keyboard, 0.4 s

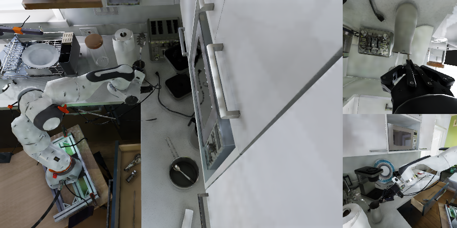R -224 1123 923, -7 32 94, -99 12 -12, 6. Camera 1315, 1 89 46, 100 -1 0

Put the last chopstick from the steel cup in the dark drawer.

> r39 s10 x6
